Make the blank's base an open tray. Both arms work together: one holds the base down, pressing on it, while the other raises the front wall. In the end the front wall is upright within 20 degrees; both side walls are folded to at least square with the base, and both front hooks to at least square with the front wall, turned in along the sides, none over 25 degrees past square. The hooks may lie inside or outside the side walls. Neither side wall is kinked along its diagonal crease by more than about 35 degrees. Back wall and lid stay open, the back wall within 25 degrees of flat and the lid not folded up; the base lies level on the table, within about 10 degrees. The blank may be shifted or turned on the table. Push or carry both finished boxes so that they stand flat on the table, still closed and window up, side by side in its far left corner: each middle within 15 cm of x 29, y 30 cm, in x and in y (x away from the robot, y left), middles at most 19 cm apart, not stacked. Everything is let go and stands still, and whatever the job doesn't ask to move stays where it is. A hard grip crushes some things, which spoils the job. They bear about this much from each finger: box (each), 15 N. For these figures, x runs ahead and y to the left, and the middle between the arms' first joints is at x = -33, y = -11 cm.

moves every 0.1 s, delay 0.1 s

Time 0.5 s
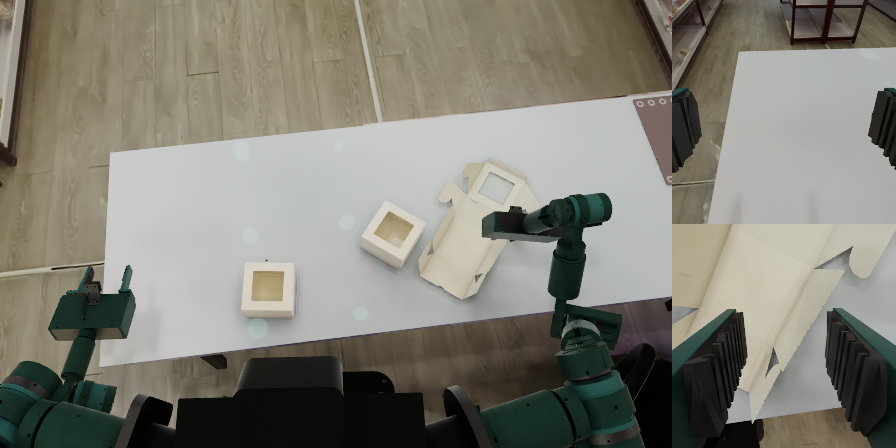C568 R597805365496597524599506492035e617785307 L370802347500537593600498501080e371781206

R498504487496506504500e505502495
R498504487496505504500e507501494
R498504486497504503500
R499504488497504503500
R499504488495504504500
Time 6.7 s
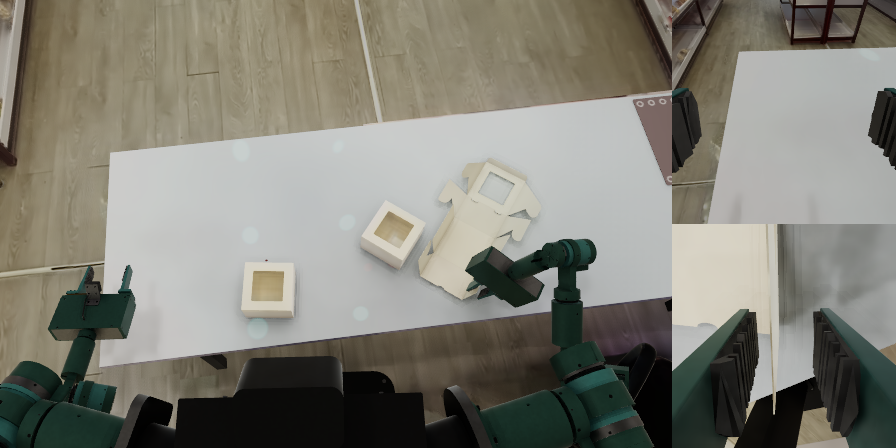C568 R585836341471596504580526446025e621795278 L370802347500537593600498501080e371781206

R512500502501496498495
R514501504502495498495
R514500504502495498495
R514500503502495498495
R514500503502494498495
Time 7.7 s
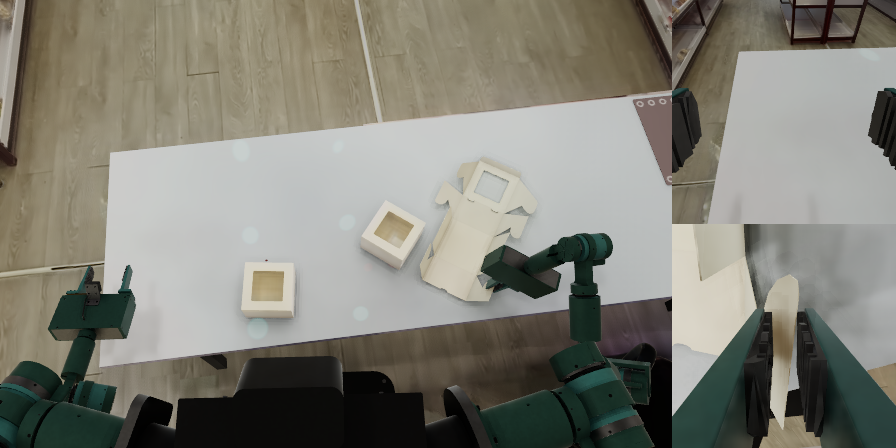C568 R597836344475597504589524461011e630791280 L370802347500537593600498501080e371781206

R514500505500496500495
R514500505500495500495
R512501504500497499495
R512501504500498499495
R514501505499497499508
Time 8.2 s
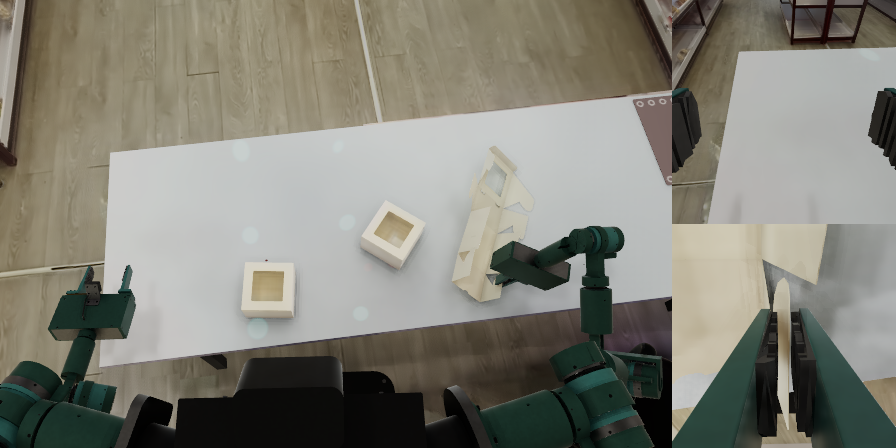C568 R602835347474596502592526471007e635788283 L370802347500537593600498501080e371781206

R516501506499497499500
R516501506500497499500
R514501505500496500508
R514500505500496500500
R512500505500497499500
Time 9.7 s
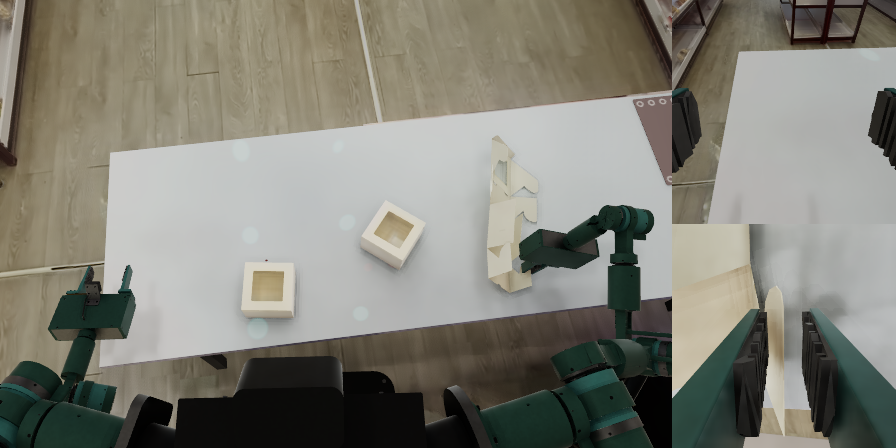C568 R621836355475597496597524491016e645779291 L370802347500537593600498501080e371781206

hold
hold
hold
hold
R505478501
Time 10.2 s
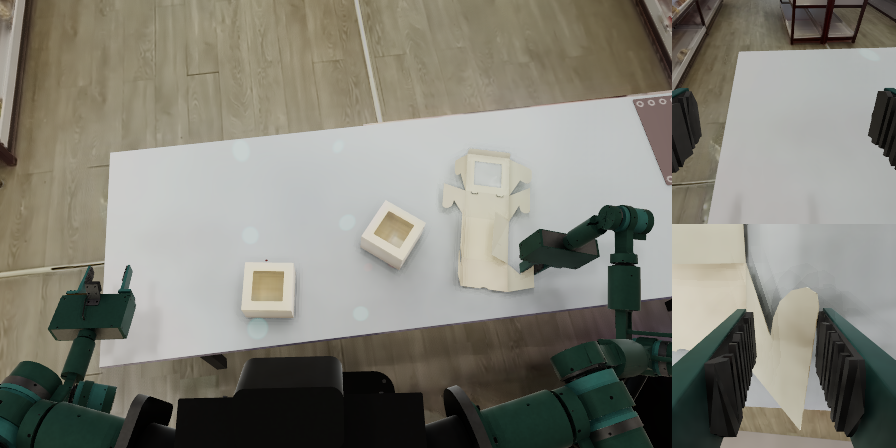C568 R621836355475597496597524491028e646778291 L370802347500537593600498501080e371781206

R511457502
R511459503503492500540
R509468502505484500540
R506470502505483500540
R502470504505483501531
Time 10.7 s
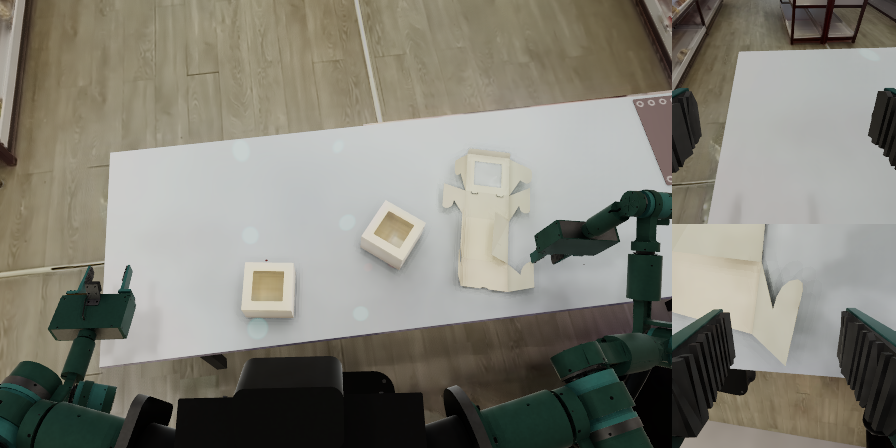C568 R625819356476597497597525506055e651772295 L370802347500537593600498501080e371781206

R496481504504487501520
R491491505504491500509
R489493505503491500500
R489494505502492500500
R492496504502495500500
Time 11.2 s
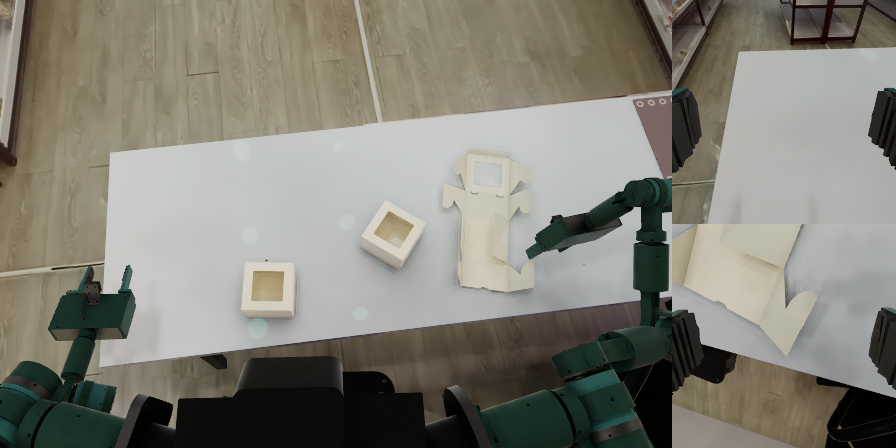C568 R622811358476597498593524529081e653767298 L370802347500537593600498501080e371781206

R491498504502494501500
R488499504502492501500
R487499504503492500500
R487499505503492500500
R490500504502494500500
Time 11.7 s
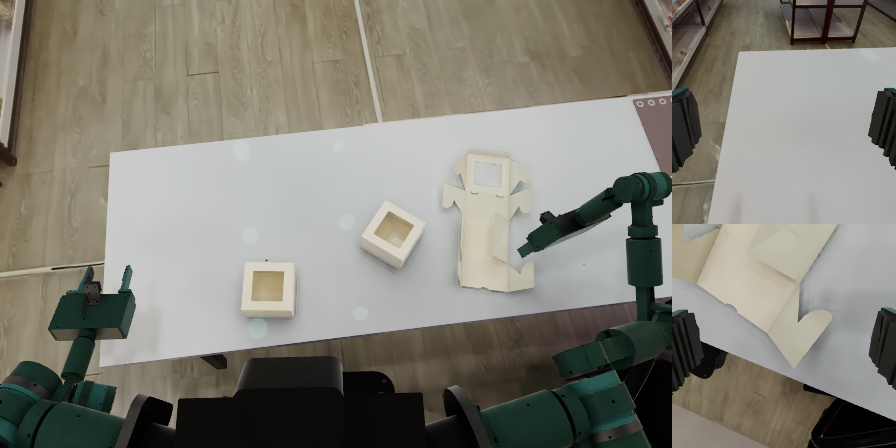C568 R617810360476597499589523541081e652766301 L370802347500537593600498501080e371781206

R490500504502494500500
R488500504502493501500
R487500504503492501500
R487500505503492500500
R490500504502494500500
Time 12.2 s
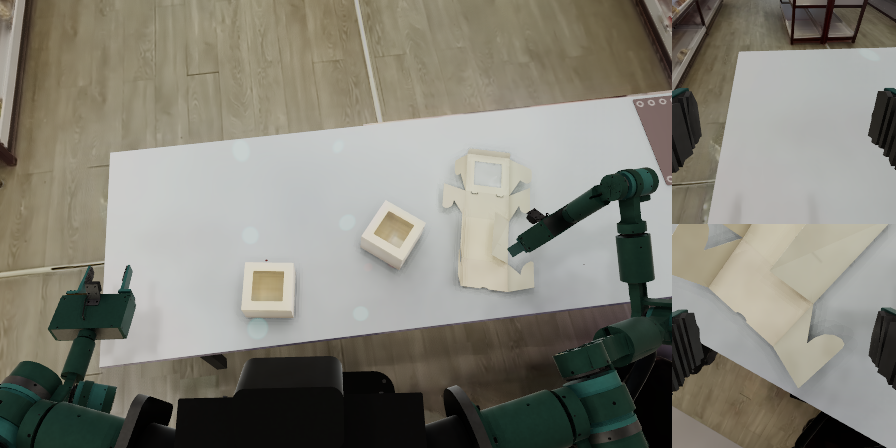C568 R610810362475597500581521555081e650766304 L370802347500537593600498501080e371781206

R491499504502494500500
R488499504502493500500
R487500505502492501500
R487500505503492501500
R490500503502495500500
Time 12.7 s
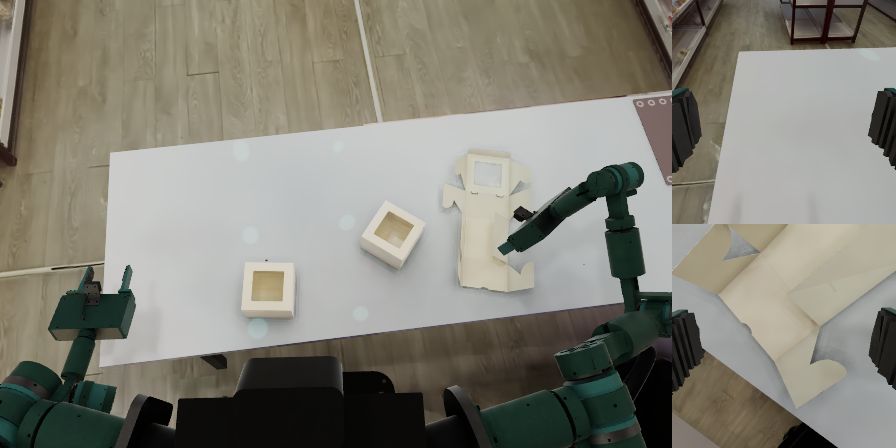C568 R604809364474597500573519566081e648766307 L370802347500537593600498501080e371781206

R490500503502494500500
R488499505503492500500
R487499505503492500500
R487500505502492500500
R490500503502494500500
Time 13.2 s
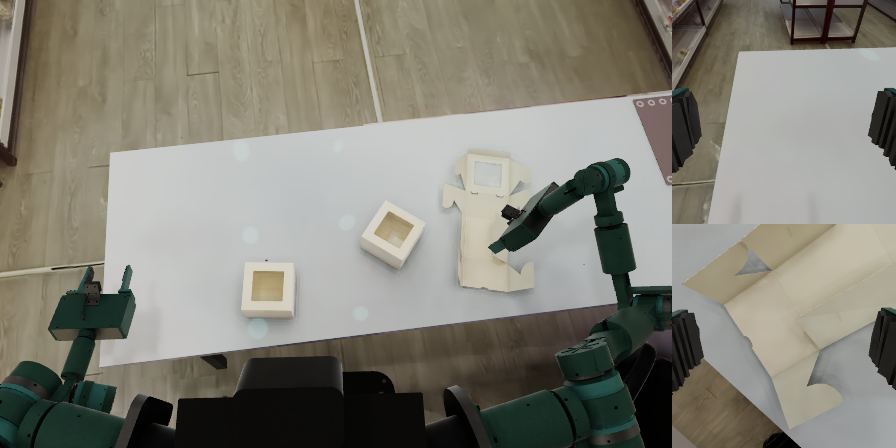C568 R598809366474597501563516576081e645766310 L370802347500537593600498501080e371781206

R490499504502494501500
R488500504502493501500
R487500505503493500500
R487500505503492500500
R490500504502494500500
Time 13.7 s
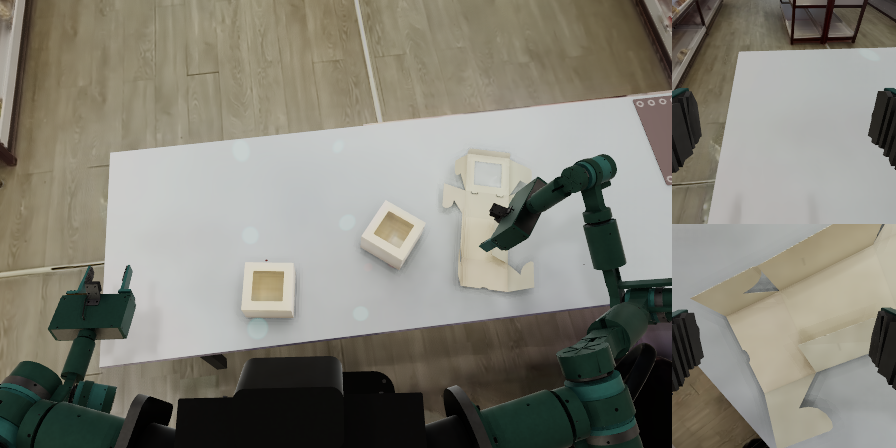C568 R592809368473596502554513583081e642767312 L370802347500537593600498501080e371781206

R490500504502494500500
R488499504502492501500
R487499505502492501500
R487500505503493500500
R490500503502494500500
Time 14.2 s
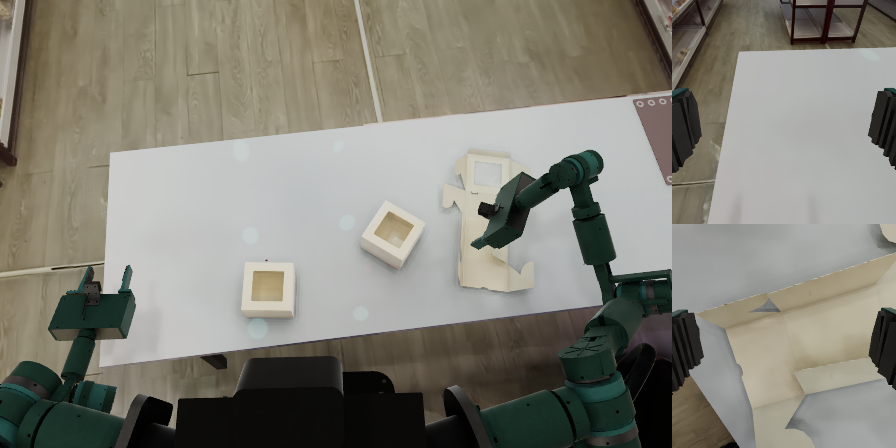C568 R585809370472596502540509591081e638767316 L370802347500537593600498501080e371781206

R490500503502494500500
R489500504502494500500
R490500504502494501500
R491499503502495501500
R492500503501495500500
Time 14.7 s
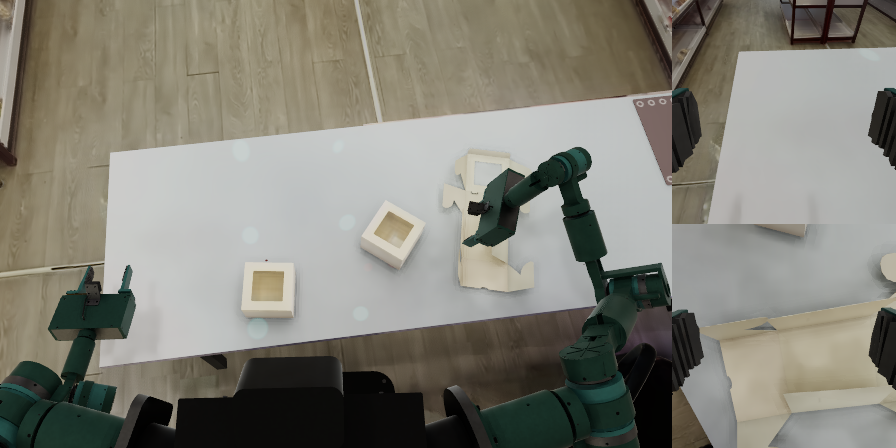C568 R580809372472596503530506595081e635767318 L370802347500537593600498501080e371781206

R492500503501495500500
R494499502501497500500
R495500502501497500500
R495500502501497500500
R495500502501497500500
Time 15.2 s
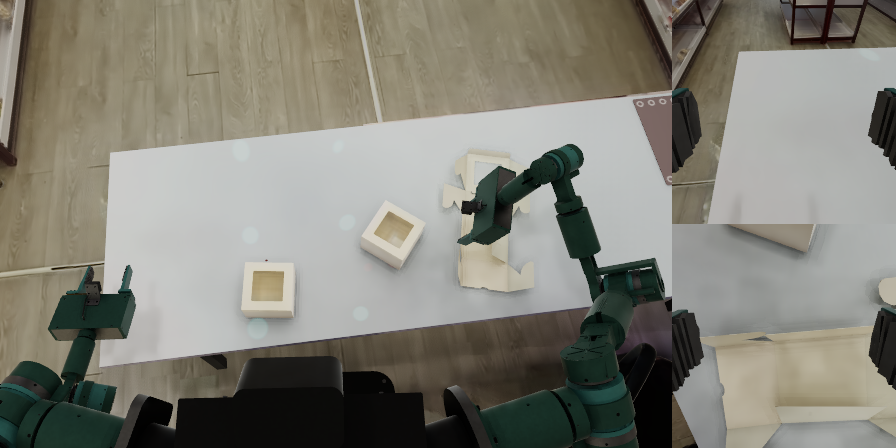C568 R576809373471596503522504597081e633766320 L370802347500537593600498501080e371781206

R495500502501497500500
R496500501501497500500
R496500501
R497500501501498500500
R497500501
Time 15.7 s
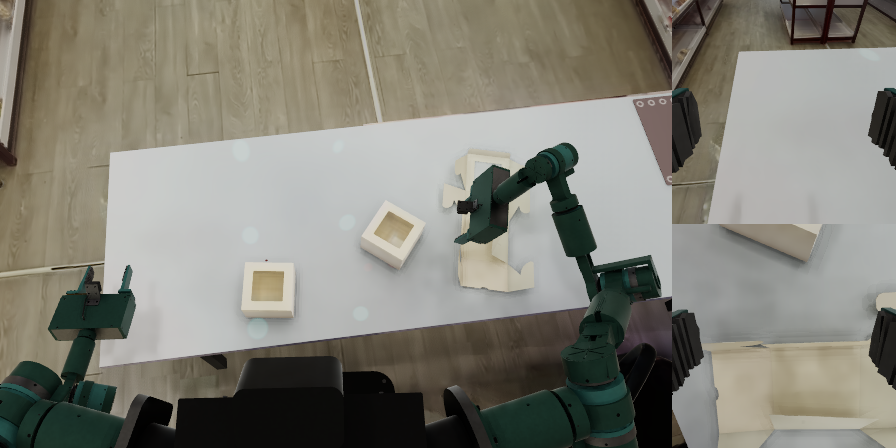C568 R574809374471596503518502598081e631766321 L370802347500537593600498501080e371781206

R497500501501498500500
R497500501
R498500501
R498500501500499501500
R498500501500498501500
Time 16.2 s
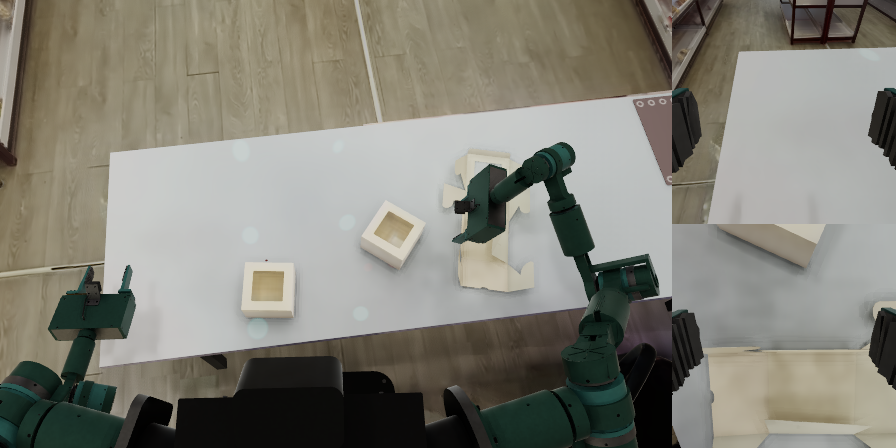C568 R573809375471596503515501599081e631766321 L370802347500537593600498501080e371781206

R498500501
R497500501501498500500
R497500501
R498500501
R498500501500499500500
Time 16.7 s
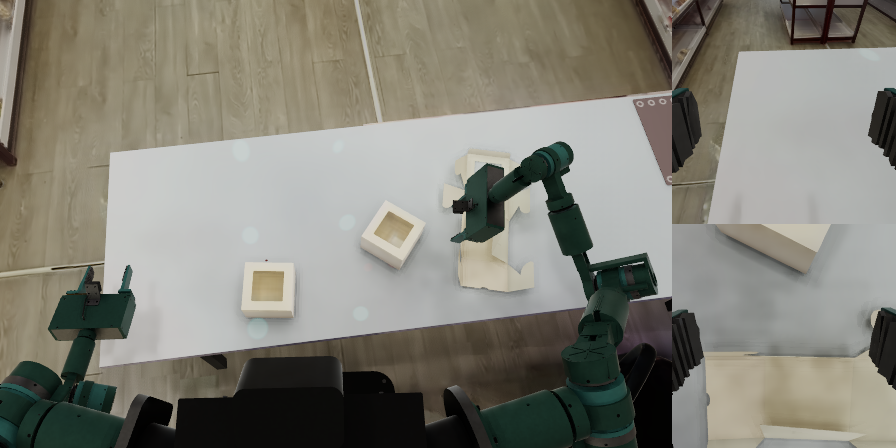C568 R571809375470595503512500599081e630766322 L370802347500537593600498501080e371781206

R498500500500498500500
R498500500
hold
hold
hold
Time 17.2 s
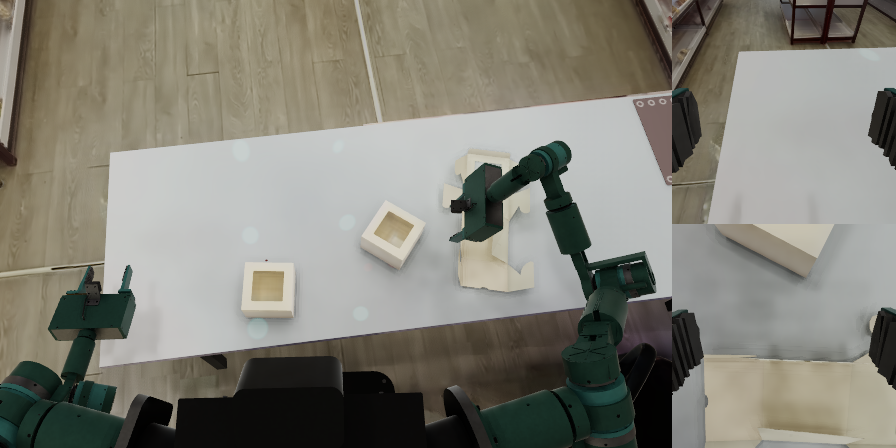C568 R570809375470595503511500599081e629766322 L370802347500537593600498501080e371781207

hold
L505501502500501499500e501502502
L517503507499502496500e503506508
L536506513499505493500e506512516
L555506519499508490500e509517524
L574505522498511487500e512521532
L593499523498515486500e515523541
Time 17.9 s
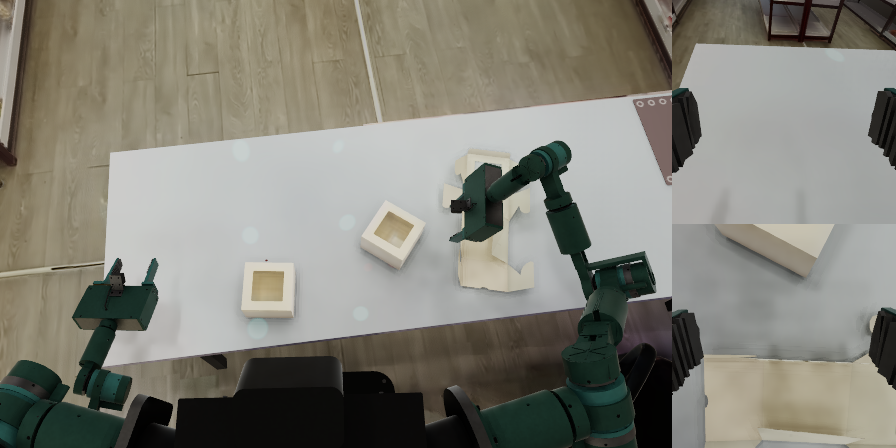C568 R570809375470595503511500599081e629766322 L388805353513538592599486492080e374787215

L610492520498520486500e518523548
L624483514498525487500e521522556
L635474502498529489500e524519563
L641465486500533492500e527513568
L639460469503536496500e529507572
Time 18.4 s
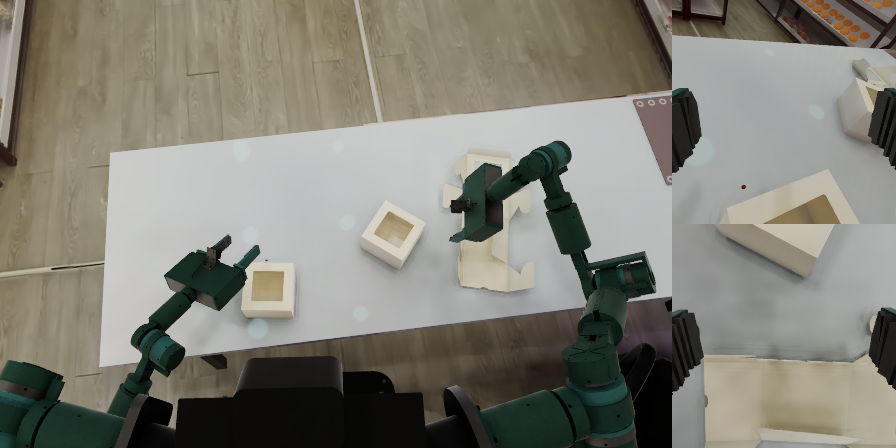C568 R570809375470595503511500599081e629766322 L453798359560533573579463451080e384797244

L630460452504539501500e530499576
L616465435507541506500e532491578
L595476424510541511500e532482576
L573490418512540516500e533473574
L547507424515538521500e531466569
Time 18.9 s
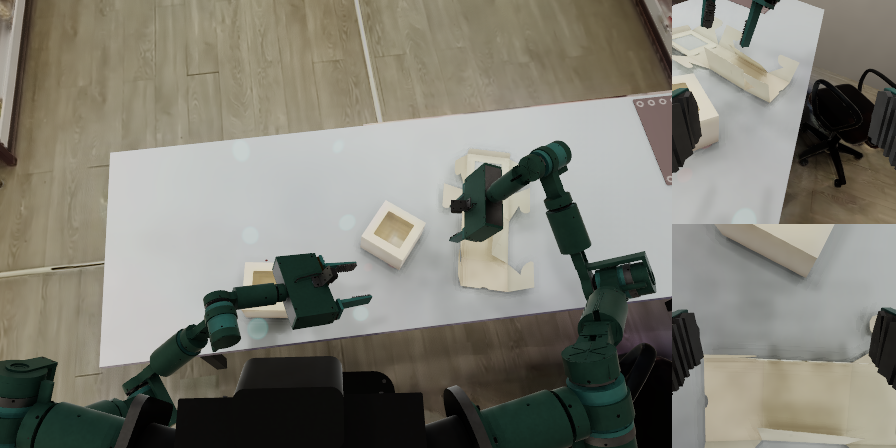C568 R570809375470595503511500599081e629766322 L512783331591536522532474409080e398795279

L523521435517536524500e530459565
L501531452518532527500e528454557
L484537470519528529500e526450551
L470536491519523529500e523448544
L460532508518519528500e520449536
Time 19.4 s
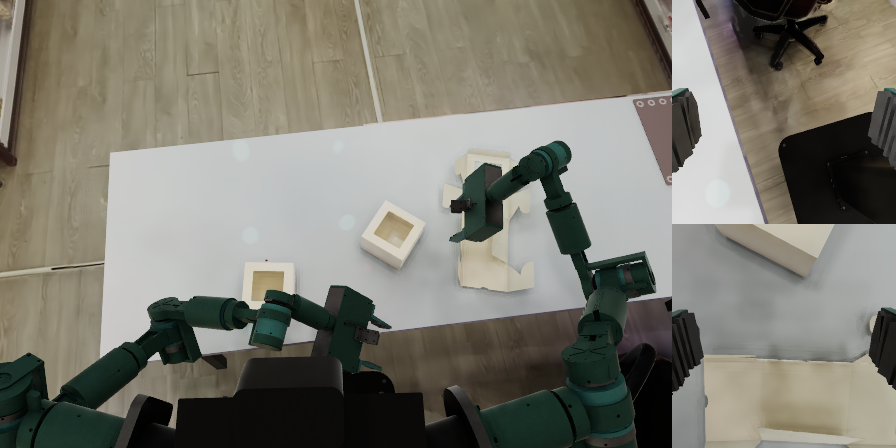C568 R570809375470595503511500599081e629766322 L523796299564576485473504404080e414773312

L456525520517516527500e517451529
L456517529516512526500e516453522
L458508533514508523500e514457517
L463502532512505519500e510464513
L469498528510504516500e508470509
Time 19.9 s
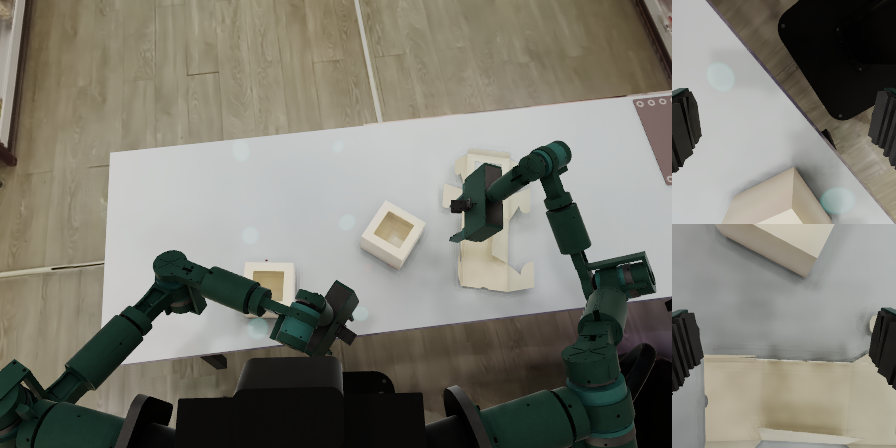C568 R570809375470595503511500599081e629766322 L498809311512599502443509418080e423746327

L478496521506502511500e505479505
L487497512503501506500e502488503
L495499504e501495501
hold
hold
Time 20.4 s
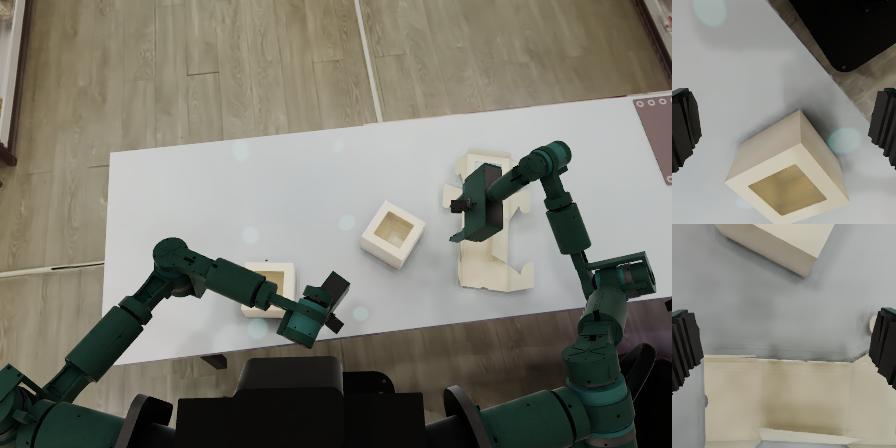C568 R570809375470595503511500599081e629766322 L489808318498599510439507421080e425738329

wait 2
R499506500501500500500 L500506500
R498512501502500500500 L500511500501500501500
R498514501502500500500 L500513501
R498513500502500500500 L500513501501500502500
R497513500502500500500 L500513500
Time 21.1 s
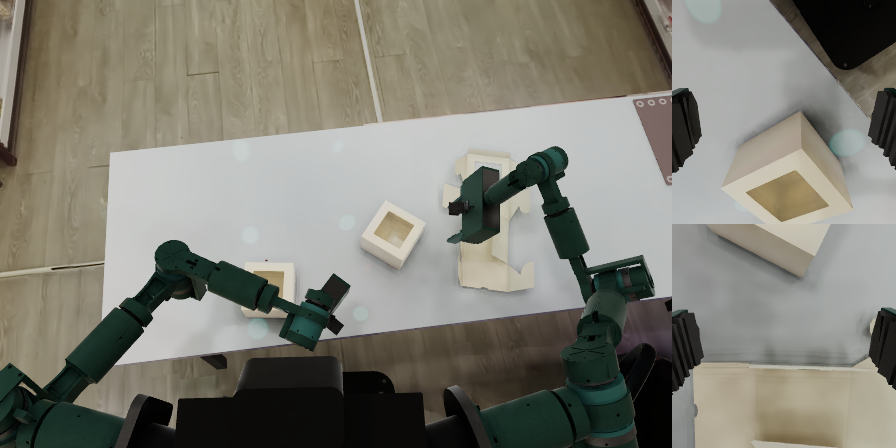C568 R570813376470595506511498599081e629768320 L489812318496599512439507421080e426739328

R497514500502500500500 L500513499
R497514500 L499513500501499501500
R498512500502500500500 L499511501e504499497
R498512500 L500511501500500502500e504499498
R497514500502500500500 L499513501
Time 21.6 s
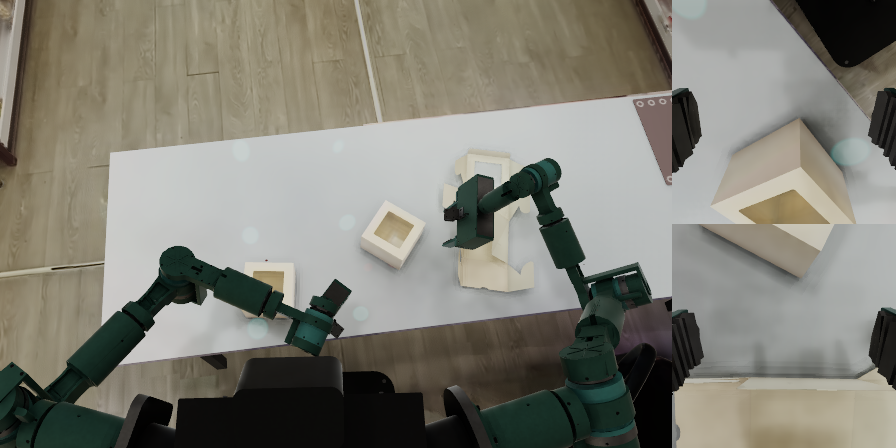C568 R568820376470595509511494599081e629772316 L489819318494599513439506421080e427742327

R497513501 L499513500501500501500
R497514500502499500500 L499513501
R497514500 L499513501501500501500
R497514500502500500500 L499513500501500502500
R498514501 L499513500
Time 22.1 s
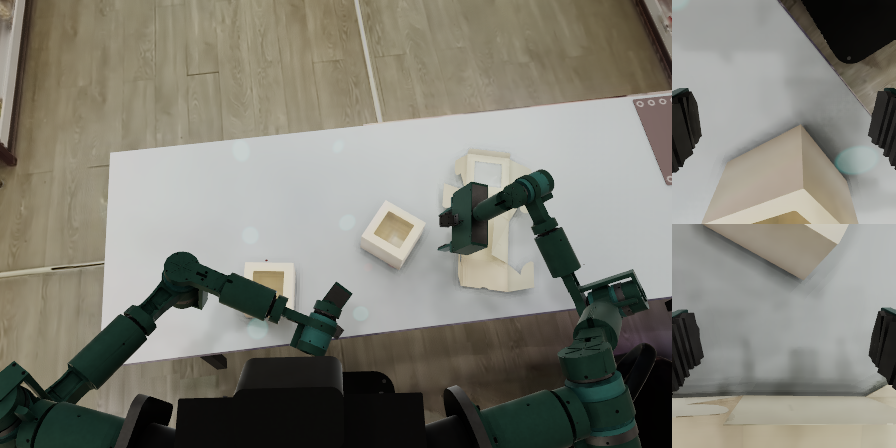C568 R567827376470595512510491599081e628775313 L488825319491599514440506420080e428744325

R498512500502500500500 L499511501500500501500
R495511500 L496510503500500502500
R493511500502500500500 L493509506
R492510501503500500500 L492509506501500501500
R492511501 L491510506501500502500
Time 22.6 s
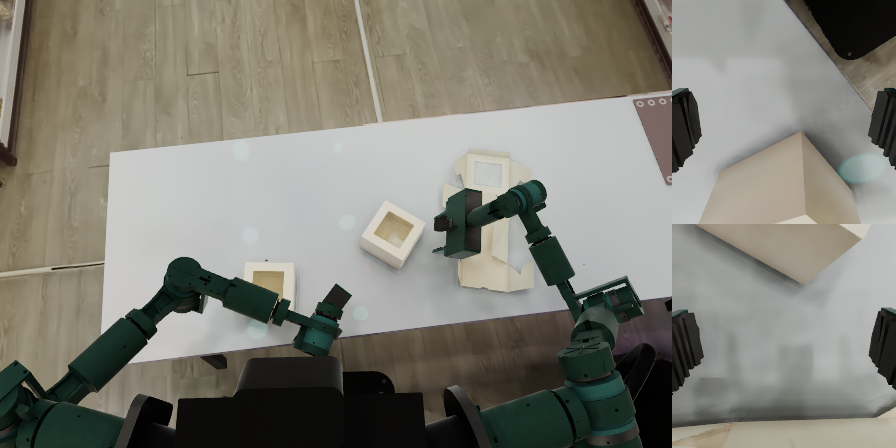C568 R564834377470594516511486598081e627778310 L486831321489598515439505421080e428747323

R492511501502500500500 L491510506
R492510501 L492509506501500501500
R493509500502500500500 L493508506
R495506501 L495506504501499501500
R498503500 L494504505
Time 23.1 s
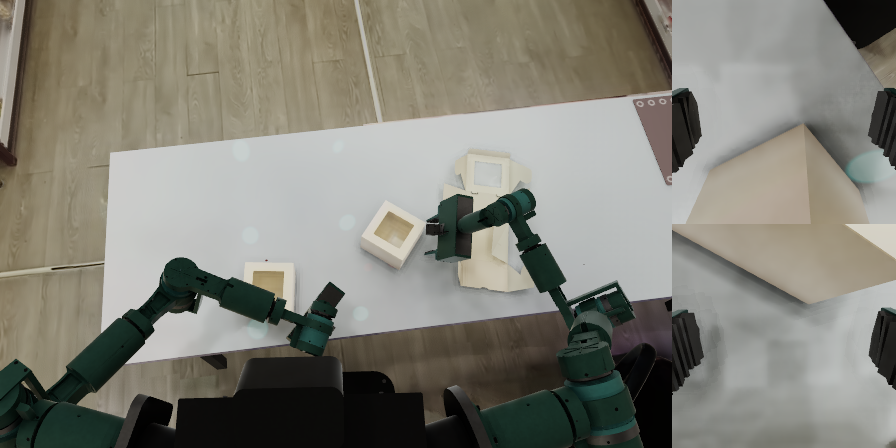C568 R560839377470593520510483598081e624781308 L482836324486598516439505421080e426749324

L494504505500500501500
L493504506
L494503505501500501500
L495503504
L495503503
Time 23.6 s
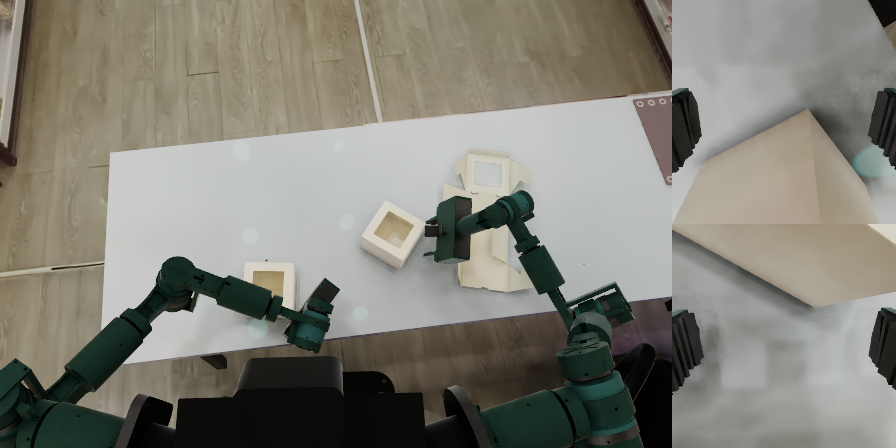C568 R560840377470593520510483598081e624781307 L479838327484597517440504420080e424749325

L496502503
L496502503500500501500
L496502503
L497502503
L497502502
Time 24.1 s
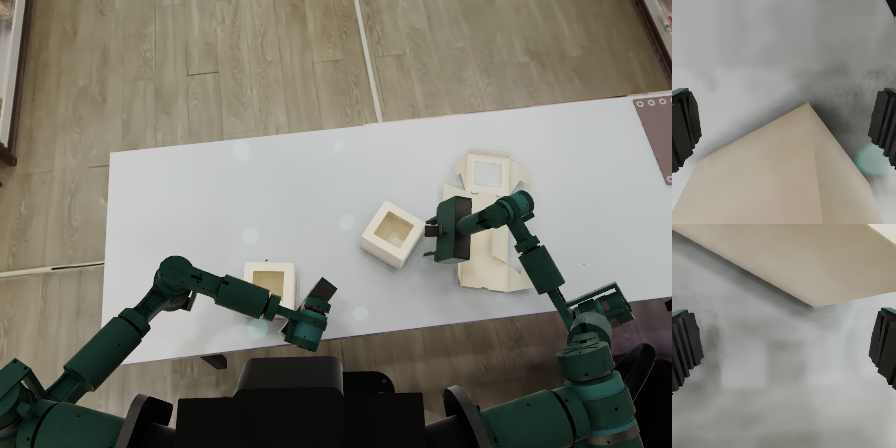C568 R560840377470593520510483598081e624781307 L477839328483597518440504420080e423750325

L497502501500500501500
L498501502
L498501502
L498501502
L498501502
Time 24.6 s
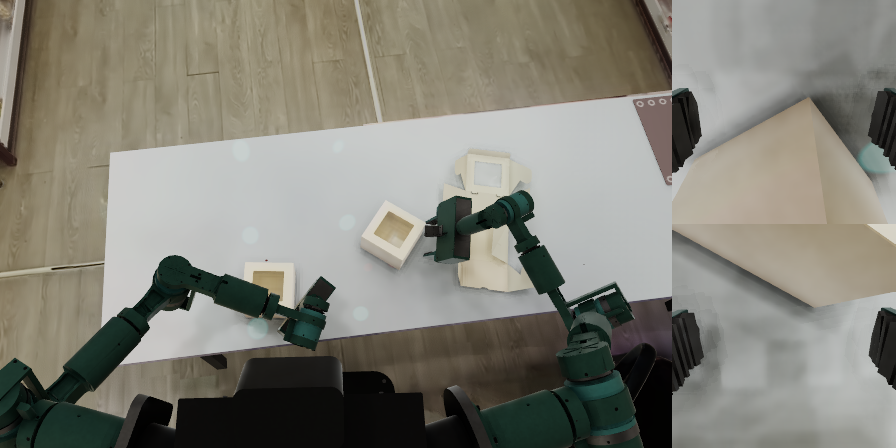C568 R560840377470593520510483598081e624781307 L476840329483597518439504420080e422750325

L498501501
L499501501
L499501501501500501500
L498501501
L498501501
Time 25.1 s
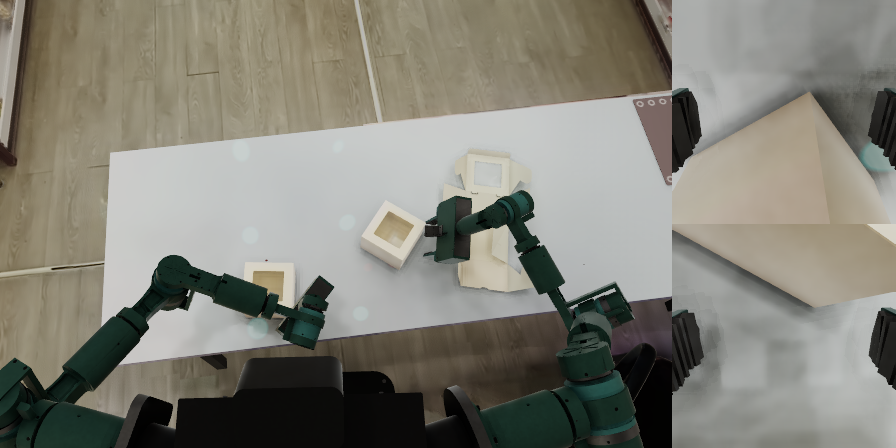C568 R560840377470593520510483598081e624781307 L475840330482597518439504421080e422750326

L498501502
L498501502
L499501501
Le498505498
Le498505498
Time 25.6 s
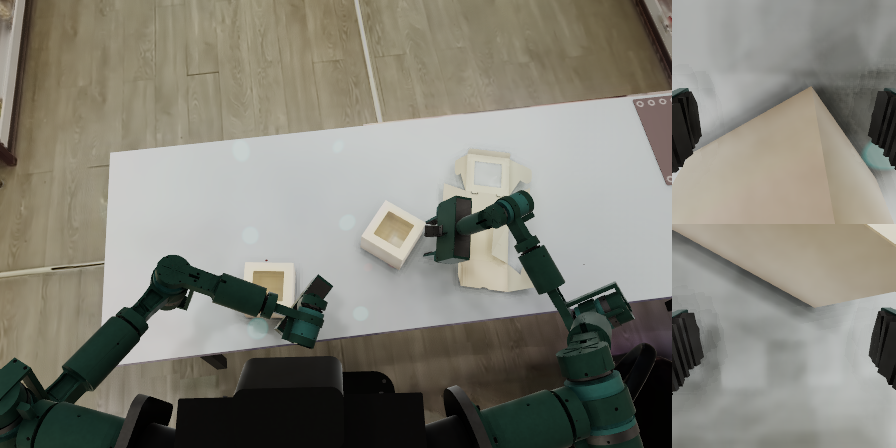C568 R560840377470593520510483598081e624781307 L474841330482597518439504421080e421751326

hold
hold
hold
R494500501 L497500502
R488500502 L494500504
R486500502 L494500505
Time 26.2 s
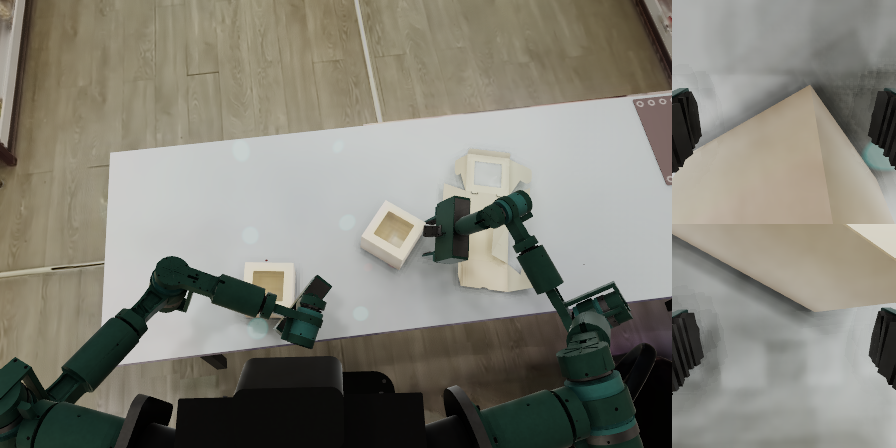C568 R558840377470593520510482598081e622782308 L473841331481597518440504420080e420752326

R486500502 L494500505
R486500502 L494501505
R491500501 L497501503
R491500501500500502500 L495500505
R488500501 L490500508
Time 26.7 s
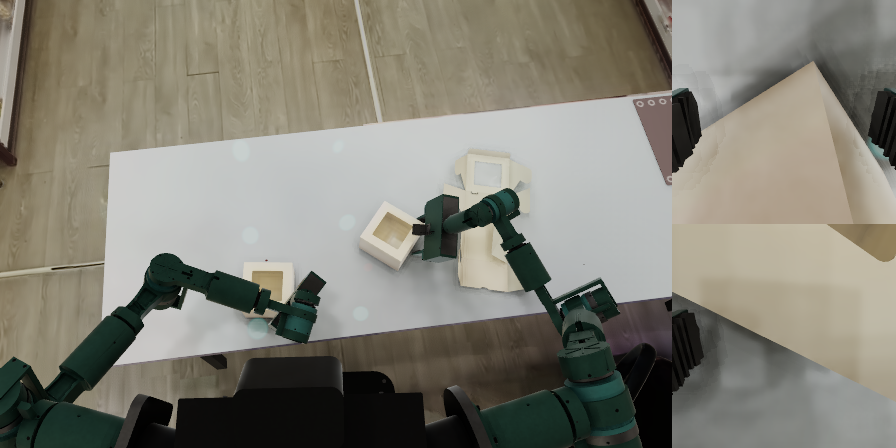C568 R552840378470593520510482598081e617782310 L470842333481597518440503420080e417752327

R486500501500499501500 L489500509
R486500502 L489500508
R486499502500500502500 L489500508
R486499501 L489500509
R486500501500499501500 L489500509
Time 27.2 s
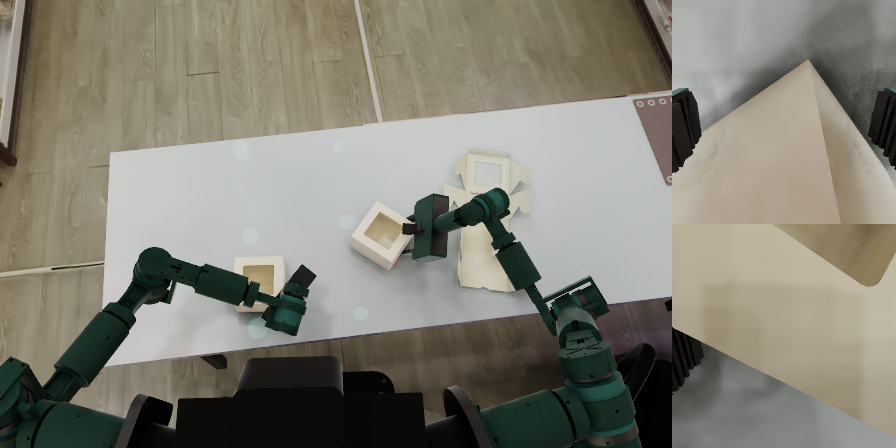C568 R545840379467592520510483598081e612783311 L464842337481596518440503420080e412752330

R486500502501499501500 L489500509
R486500502 L490500509
R486500501500500502500 L490500509
R485499501 L489500509
R486500501 L489500508
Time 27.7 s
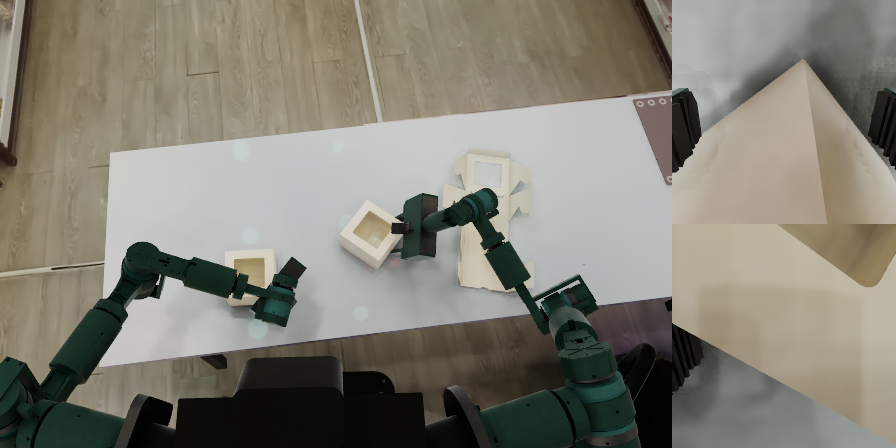C568 R538840380465591520509482598081e608784311 L459842342481596518440503420080e406751333

R485499502500500502500 L489500509
R486500502 L489500509
R486500501501499501500 L489500509
R485499501 L489500508
R486499501501500501500 L489499509
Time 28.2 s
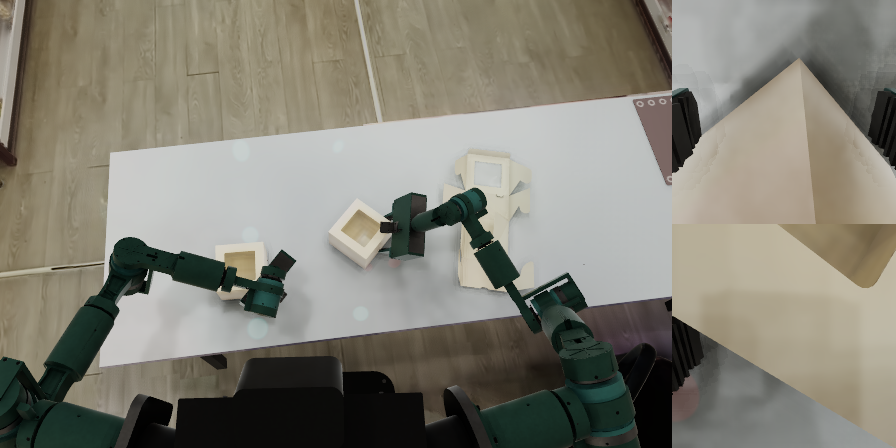C568 R531840380462590520509482598081e603784312 L453842346481596518440503420080e400751335

R486499502502500502500 L489500509
R486499502 L489500509
R486499501501500501500 L489500508
R486499501 L489500508
R486500501501500501500 L489500509
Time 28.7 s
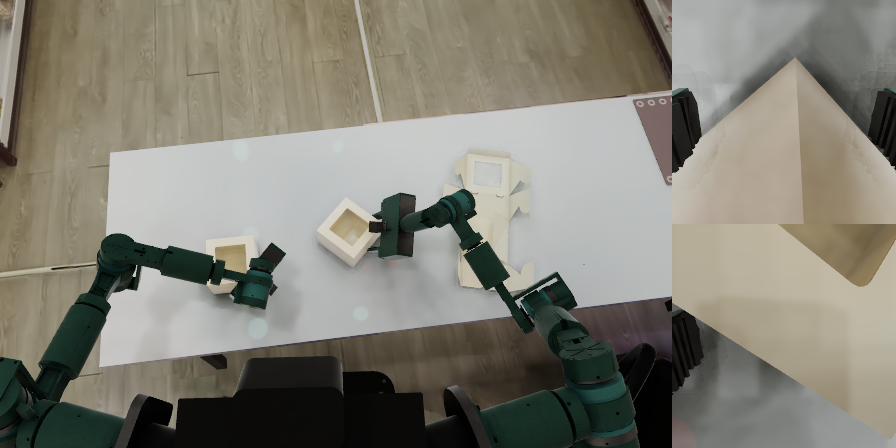C568 R522839381460589523509479597081e598784312 L446842351481596518440503420080e394750337

R486499502502499502500 L490500509
R486499502 L490500509
R486499501501500501500 L489500509
R485499501502500501500 L489500509
R485499501502500501500 L489500508
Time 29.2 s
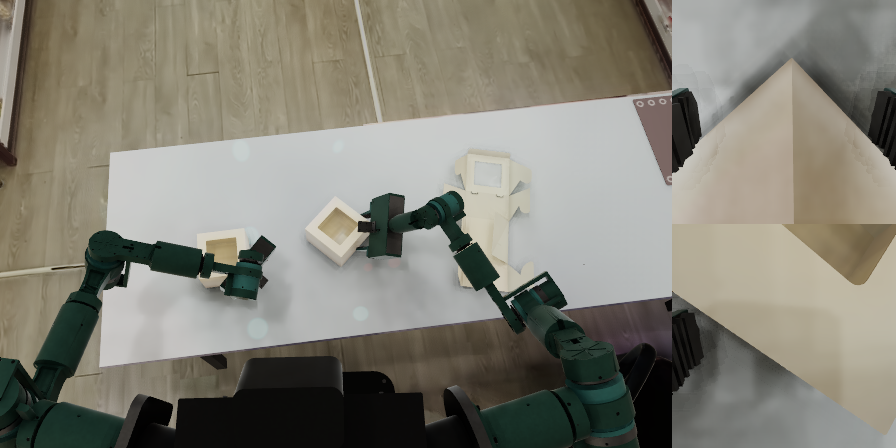C568 R516839382458588524509477597081e593784312 L441842355481596518440503420080e389749338

R486499502501500502500 L489500508
R486500502 L489500509
R486500501501499501500 L489500509
R486499501502499501500 L489500508
R486499502502500501500 L489500508
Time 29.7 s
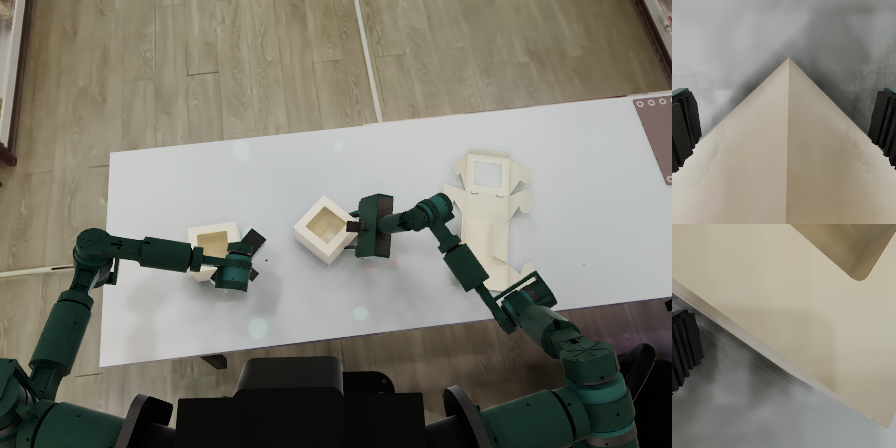C568 R508839383456586526509475596081e588784312 L435842359481596518440503420080e383748339

R486499501 L489500509
R486499501501500501500 L489500509
R486499502502499502500 L489500509
R486499501 L489499509
R486500501501500501500 L489500508
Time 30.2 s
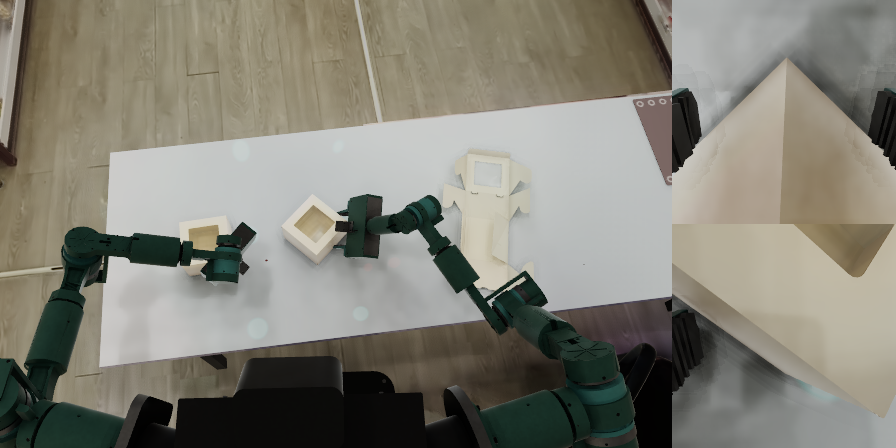C568 R500839384454584529509472596081e583784312 L428842364481596518440503420080e378747339

R486499502502500501500 L489500508
R486499501 L489500509
R486499501501500501500 L489500509
R486499502501499502500 L490500508
R486499501502499502500 L489500508
